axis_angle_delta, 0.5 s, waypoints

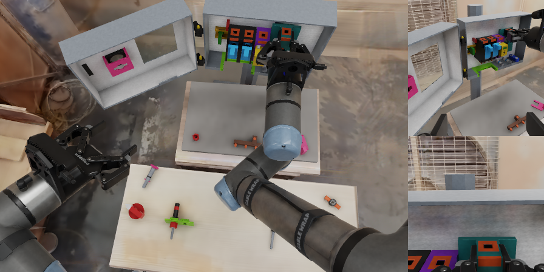R 744 -80 1174, 99 -9 -10, -9 -100 0, 27. L 449 283 1214, 75 -52 -41, -57 -82 1, 87. Camera 247 80 1769, 35 5 -94, 5 -100 -3

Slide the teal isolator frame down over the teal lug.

right position: 0.0 0.0 -0.3; rotation: -0.22 0.97 0.00 0.5; gripper: 0.0
left gripper: 8.7
